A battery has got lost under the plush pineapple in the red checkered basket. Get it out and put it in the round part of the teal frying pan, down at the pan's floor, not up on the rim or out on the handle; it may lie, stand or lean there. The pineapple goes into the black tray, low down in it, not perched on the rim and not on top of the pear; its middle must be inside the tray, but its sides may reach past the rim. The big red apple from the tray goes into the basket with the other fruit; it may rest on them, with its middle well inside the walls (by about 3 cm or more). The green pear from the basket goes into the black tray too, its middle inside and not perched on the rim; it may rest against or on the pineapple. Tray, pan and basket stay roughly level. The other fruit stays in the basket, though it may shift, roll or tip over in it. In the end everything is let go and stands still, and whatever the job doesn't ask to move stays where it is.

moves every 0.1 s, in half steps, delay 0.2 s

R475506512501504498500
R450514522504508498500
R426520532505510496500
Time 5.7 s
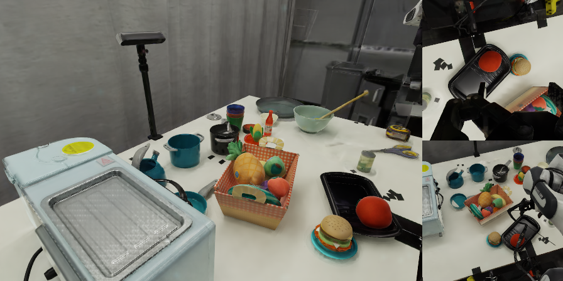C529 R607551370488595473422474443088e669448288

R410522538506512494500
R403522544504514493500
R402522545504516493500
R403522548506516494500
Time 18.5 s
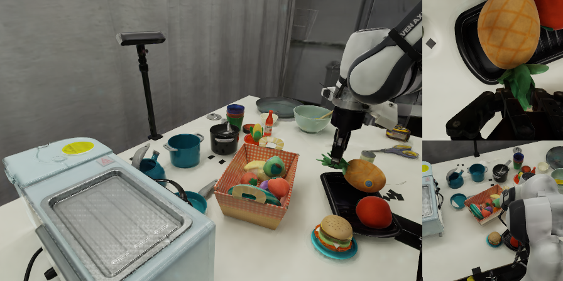C529 R588605396502600498446500416026e629458324

R488528526
R489526527
R488524528
R487524527
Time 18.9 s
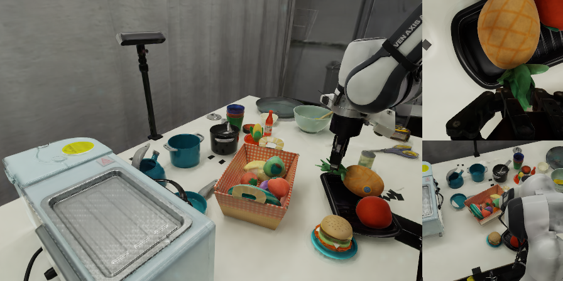C529 R588609396502600498446500416026e627460326

R487524527
R487520527
R486514529
R486508529
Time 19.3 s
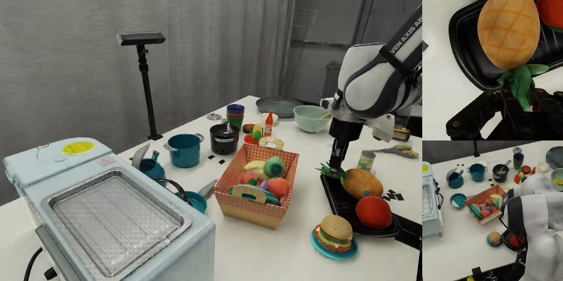C529 R589612396502600498446500416026e625461328

R484506531
R484504531
R486504529
R488506526
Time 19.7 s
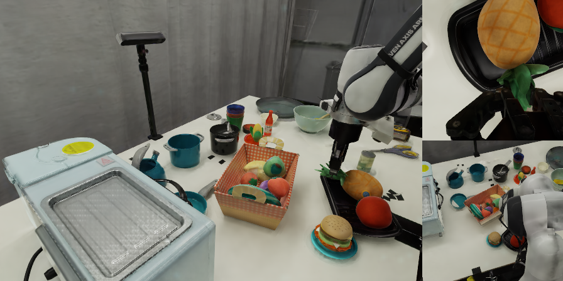C529 R589613396502600499446500416026e625462328

R492506516
R494504508
R498502503
hold
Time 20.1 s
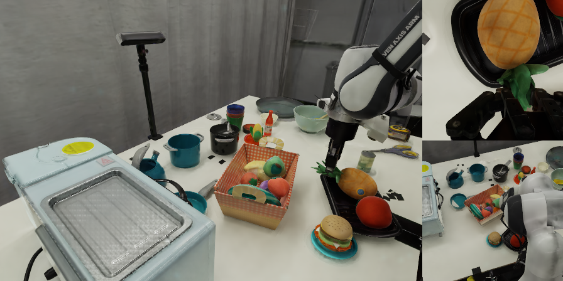C529 R587613399501600500446500416026e624463330

hold
R502496497
R502496497
R502496497
R502496497
R502496497
R502496497
R502496497
R502496497500500500535
R502494497500500500535
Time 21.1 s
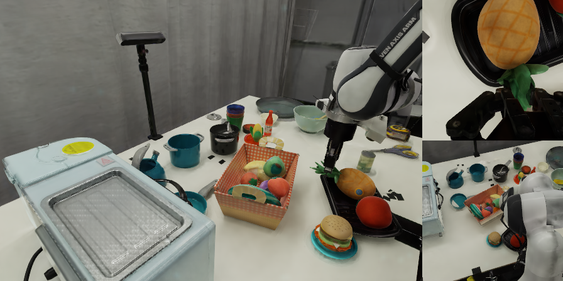C529 R587614400501600500446500416026e624464330

R502492497500500500535
R502490497500500500525
R501444496500500500516
R502402494500500500506
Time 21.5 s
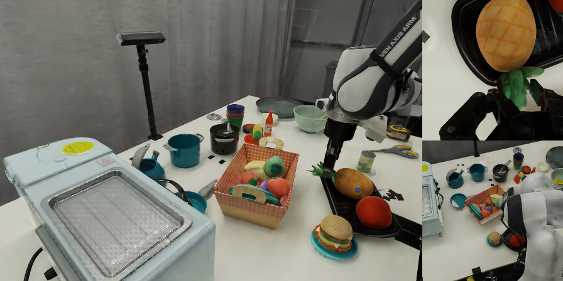C529 R586613400501600500446500416049e624463330

R484370487498502499468
R469354482499502497468
R449378476501512496471
R434412473499522494482
